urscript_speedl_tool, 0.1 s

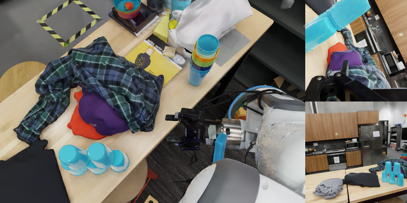R 40 698 205, -98 16 11, -8 -85 52, 88. Camera 909, 0 92 39, 100 0 0

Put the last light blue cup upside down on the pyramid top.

speedl(in_tool([-0.044, 0.024, -0.055, -0.12, -0.02, -0.28]), a=5)
rq_move(1)
